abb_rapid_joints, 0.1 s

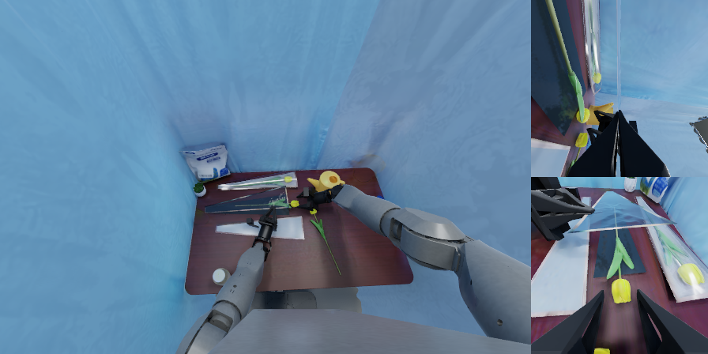R joints -42 -22 90 30 -37 31 45, 569 -105 47, 8 80 -60, 100 -5 6, 50. L joints 0 1 -22 -45 101 7 51, 517 28 87, 95 -30 9, -2 23 97, 1. Torso joints -60. Base. Head 0 60. Camera 161 59 982, 51 0 -86, 0 -100 -1
T_ROB_R: MoveAbsJ [-41.7,-21.8,90.3,29.9,-37.4,31.1,44.6], vmax, fine, tool0;
T_ROB_R: g_MoveTo 49.6;
T_ROB_L: MoveAbsJ [0.0,0.5,-21.9,-44.6,100.7,7.3,51.0], vmax, fine, tool0;
T_ROB_L: g_MoveTo 0.6;
Set_torso [-60.0];
Set_base [0.0,0.0,0.0];
Set_head [0.0,59.7];

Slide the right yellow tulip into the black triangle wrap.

T_ROB_R: MoveAbsJ [-41.7,-21.6,90.3,29.2,-37.4,31.1,44.7], vmax, fine, tool0;
T_ROB_R: g_MoveTo 49.8;
T_ROB_L: MoveAbsJ [-0.1,0.7,-22.1,-44.5,100.9,7.2,50.8], vmax, fine, tool0;
T_ROB_L: g_MoveTo 0.0;
Set_base [-0.1,0.0,0.0];
